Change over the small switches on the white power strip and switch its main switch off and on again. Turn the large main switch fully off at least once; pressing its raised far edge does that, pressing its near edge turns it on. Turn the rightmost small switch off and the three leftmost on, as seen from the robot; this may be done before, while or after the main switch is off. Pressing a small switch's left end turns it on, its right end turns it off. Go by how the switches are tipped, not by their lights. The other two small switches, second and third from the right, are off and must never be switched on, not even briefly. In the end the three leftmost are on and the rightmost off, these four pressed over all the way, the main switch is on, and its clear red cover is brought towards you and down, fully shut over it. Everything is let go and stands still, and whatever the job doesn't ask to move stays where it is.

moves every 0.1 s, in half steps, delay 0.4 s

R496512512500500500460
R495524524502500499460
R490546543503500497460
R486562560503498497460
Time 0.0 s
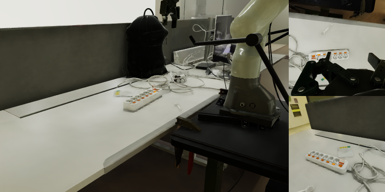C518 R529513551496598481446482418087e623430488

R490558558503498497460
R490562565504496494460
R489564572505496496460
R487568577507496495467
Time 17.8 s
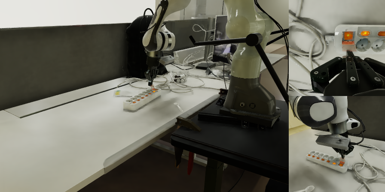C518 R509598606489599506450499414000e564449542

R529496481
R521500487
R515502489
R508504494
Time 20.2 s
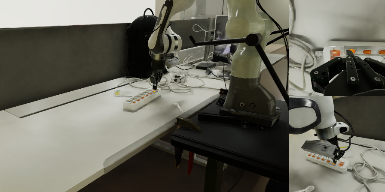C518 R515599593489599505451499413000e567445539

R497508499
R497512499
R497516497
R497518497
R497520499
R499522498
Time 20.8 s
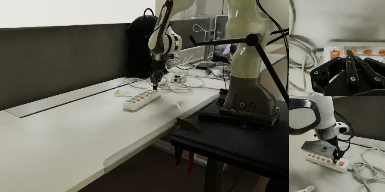C518 R516599593489599506450500413000e566445539

R499522498
R501526497
R503530497
R497498499
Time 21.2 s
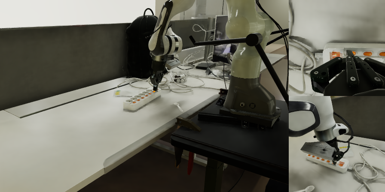C518 R516601593489599506450500413000e566446539

R492464501
R480450484
R473440466
R464450439
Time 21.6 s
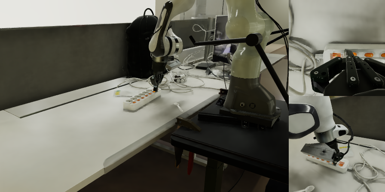C518 R516601593488599507450500414000e566446539

R462462419
R463474411
R465486411
R469492420
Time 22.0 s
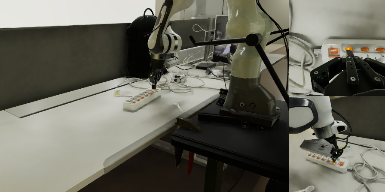C518 R512596591487599508450500414000e566444535

R473496431
R480496448
R484496461
R488498470
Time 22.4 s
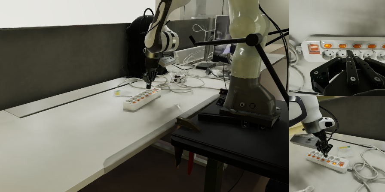C518 R504594577487599506450499414000e564441528

R490498476
R491498480
R493500483
R493500488
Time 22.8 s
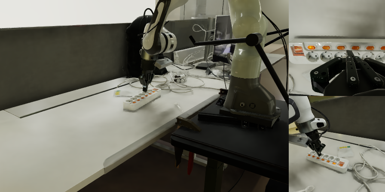C518 R500595569488599505449499414000e562441525

R494500490
R494502490
R494502492
R496502495
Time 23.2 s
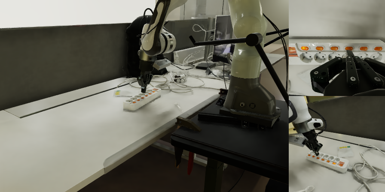C518 R498595565488599505449499414000e561441523

hold
R500502504
R502502506
R502502506
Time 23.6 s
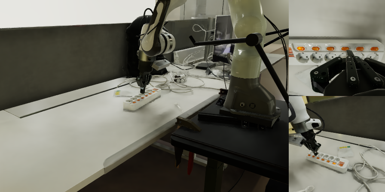C518 R497595563488599505449499414000e561441522

R502502504
hold
hold
hold
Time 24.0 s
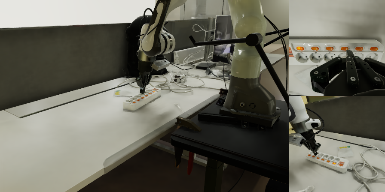C518 R497595563488599506449499414000e560441522

hold
hold
R498516501
R497528499
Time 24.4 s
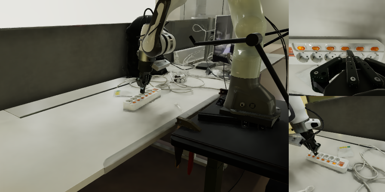C518 R497595563488599507449500414000e560441521

R497528499
R495522498
R491512499
R488504498
R487502499
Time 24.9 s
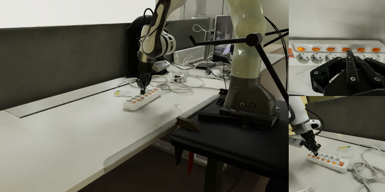C518 R498597563488599507449500414000e559442522

R487502499
R489506500
R494512502
R501514502
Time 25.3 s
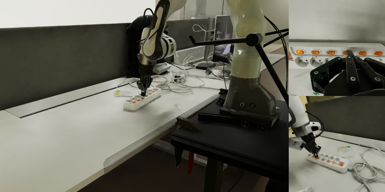C518 R499599563489599508449501414000e558443522

R503516501
R503516501
R503516501
R504518500
